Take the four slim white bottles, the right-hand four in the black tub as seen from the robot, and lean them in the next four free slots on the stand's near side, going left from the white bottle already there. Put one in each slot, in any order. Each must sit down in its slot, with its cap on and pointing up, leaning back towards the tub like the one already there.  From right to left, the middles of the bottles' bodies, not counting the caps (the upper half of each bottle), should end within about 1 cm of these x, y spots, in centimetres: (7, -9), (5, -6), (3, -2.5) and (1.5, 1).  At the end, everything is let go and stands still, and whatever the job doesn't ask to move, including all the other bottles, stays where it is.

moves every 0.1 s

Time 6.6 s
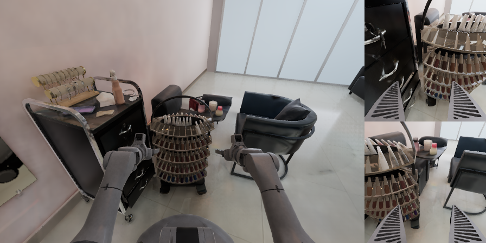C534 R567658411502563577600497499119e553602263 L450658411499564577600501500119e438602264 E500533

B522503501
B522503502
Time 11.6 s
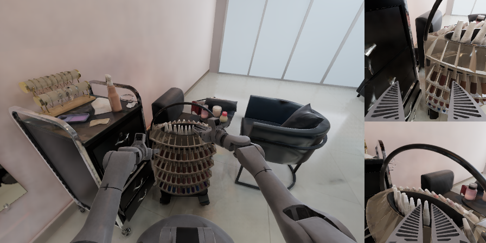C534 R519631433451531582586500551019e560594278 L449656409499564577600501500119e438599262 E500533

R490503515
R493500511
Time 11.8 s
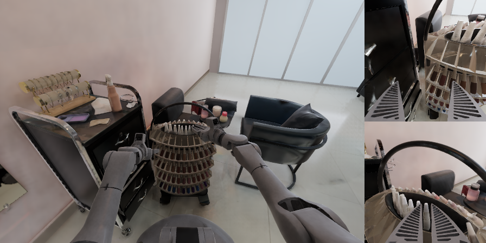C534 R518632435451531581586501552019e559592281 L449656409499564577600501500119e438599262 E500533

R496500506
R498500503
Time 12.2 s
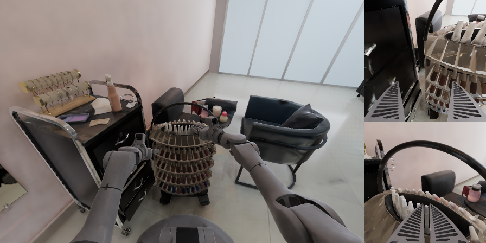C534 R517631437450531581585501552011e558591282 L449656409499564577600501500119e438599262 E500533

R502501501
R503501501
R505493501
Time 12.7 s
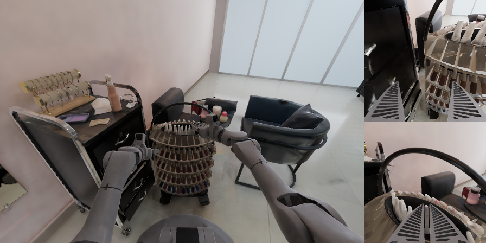C534 R517628437450530581585500552010e559591282 L449656409499564577600501500119e438599262 E500533

R506463501500514500500
R501478497499510500500
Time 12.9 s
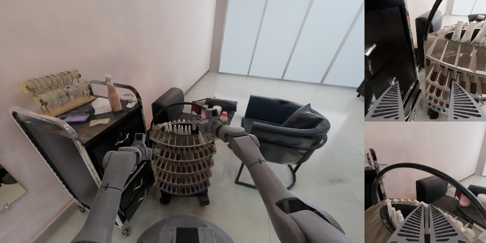C534 R518618438459529586590500543010e556593279 L449656409499564577600501500119e438599262 E500533

R500497496499504500500
R504505498
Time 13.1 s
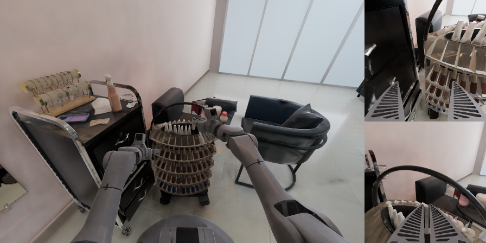C534 R517618437460530587591501542010e555593278 L449656409499564577600501500119e438599262 E500533

R504504499
R504503500
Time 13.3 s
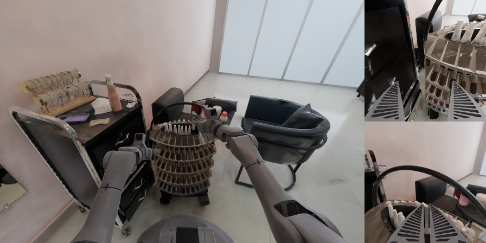C534 R518618437460530587591500542010e555593278 L449656409499564577600501500119e438599262 E500533

R504503500
R503503500
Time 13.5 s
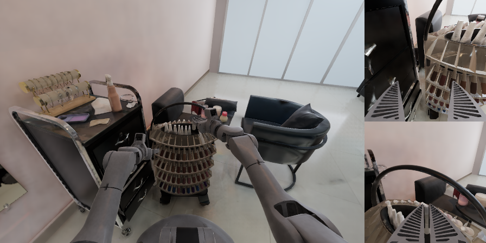C534 R518618437461530587591500541010e555593278 L449656409499564577600501500119e438599262 E500533

R502502499
hold
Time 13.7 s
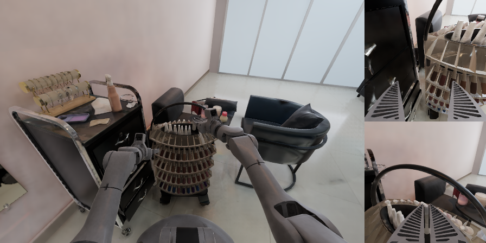C534 R518619437461530587591500541010e555593278 L449656409499564577600501500119e438599262 E500533

hold
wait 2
R501495496492500498500
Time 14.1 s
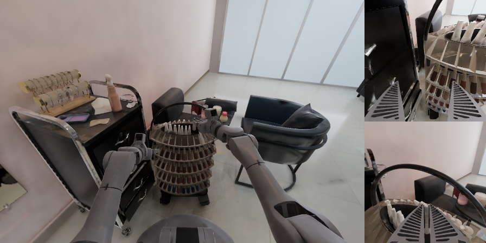C534 R518619437461530587591500541010e555593278 L449656409499564577600501500119e438599262 E500533

R503490491485501496500
R503489489484502494500
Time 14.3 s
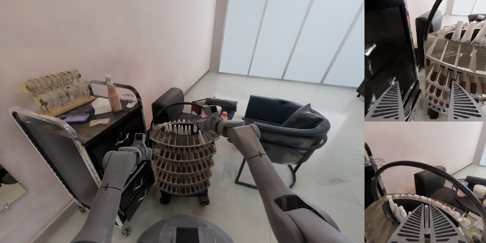C534 R520619434464544582592503539010e554591281 L449656409499564577600501500119e438599262 E500533

R502497488484502494500
R500509489483501494500
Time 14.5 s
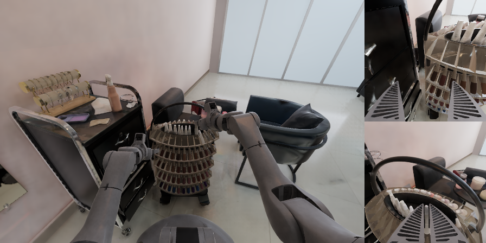C534 R520620432466552578592503538010e554589285 L449656409499564577600501500119e438599262 E500533

R501514491484501494500
R501521495483501494500
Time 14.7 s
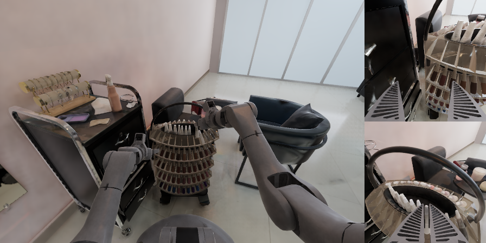C534 R521625429470565569593505536010e552583292 L449656409499564577600501500119e438599262 E500533

R499524498483502494500
R499521501483502494500
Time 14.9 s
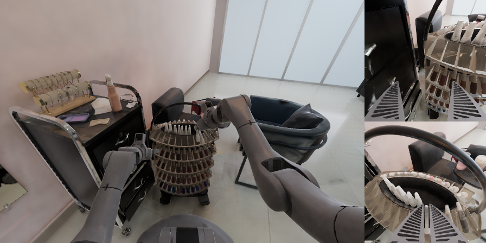C534 R522632428474575561594505534010e549576299 L449656409499564577600501500119e438599262 E500533

R497519502483501495500
R498510504491500497500
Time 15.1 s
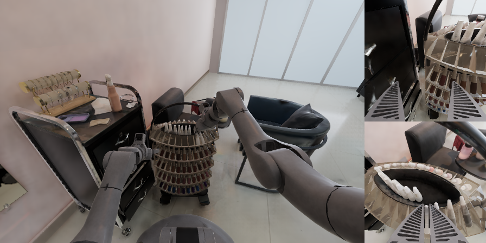C534 R522636427476581553594506533010e547569304 L449656409499564577600501500119e438599262 E500533

R497502505
R498502503
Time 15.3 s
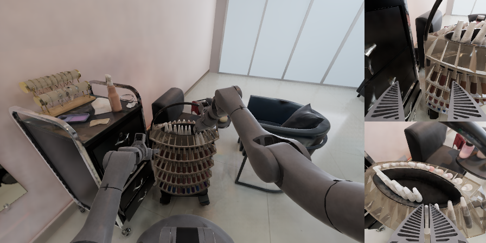C534 R521637428477582552594506533010e546566306 L449656409499564577600501500119e438599262 E500533

R498502502
R499502501
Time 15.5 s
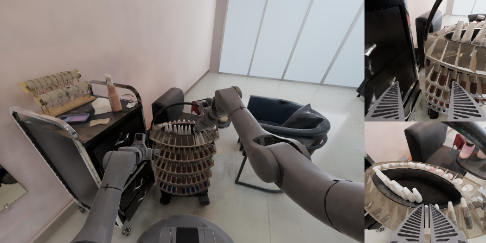C534 R521637428477582552594506533010e546566306 L449656409499564577600501500119e438599262 E500533

R499502500
R499500500500500499508
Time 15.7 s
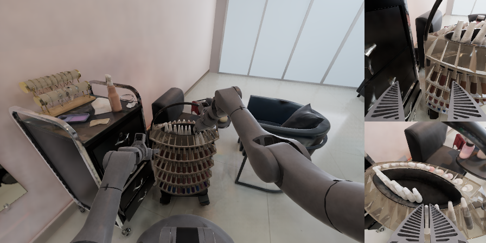C534 R521637429477582552594506533010e546566306 L449656409499564577600501500119e438599262 E500533

R500499499500500500508
R499499499500500500506
